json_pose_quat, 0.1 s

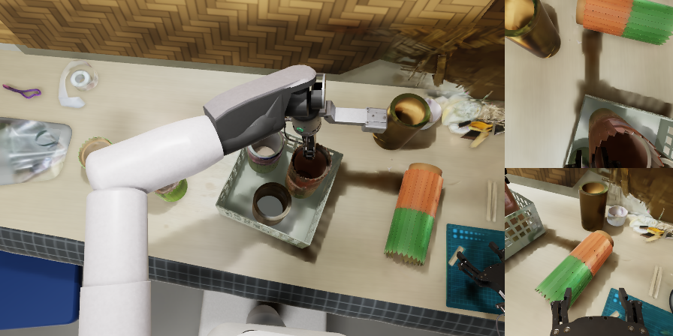R 259 -434 188, 76 29 -58, 36 -93 0, 70. L 472 -53 190, -1 -20 -98, -100 0 1, 29. Camera 173 61 1010, 27 3 -96, 10 -100 0
{"right": {"position": [0.259, -0.434, 0.188], "rotation": [0.084, -0.874, -0.161, -0.451], "gripper": 0.070}, "left": {"position": [0.472, -0.053, 0.190], "rotation": [0.075, 0.704, -0.703, 0.071], "gripper": 0.029}}

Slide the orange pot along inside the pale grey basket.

{"left": {"position": [0.472, -0.053, 0.182], "rotation": [0.075, 0.703, -0.703, 0.071], "gripper": 0.028}}
